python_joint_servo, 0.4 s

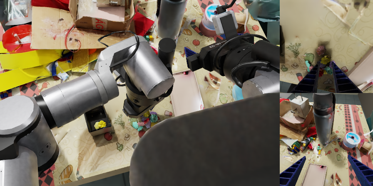R joints -10 -8 -6 -139 -14 87 -93, 435 -221 179, 80 12 -59, 15 -99 0, 103. L joints -77 19 -72 -75 71 82 -6, 340 -38 27, 0 0 -100, 38 -93 0, 31. Camera 101 46 836, 34 -10 -93, -27 -96 0
right.servo_j([-0.170, -0.131, -0.112, -2.422, -0.246, 1.524, -1.620])
right.gripper.move(0.103)
left.servo_j([-1.346, 0.323, -1.260, -1.306, 1.239, 1.426, -0.104])
left.gripper.move(0.031)

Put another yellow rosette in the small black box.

left.servo_j([-1.326, 0.304, -1.276, -1.266, 1.224, 1.398, -0.087])
left.gripper.move(0.000)
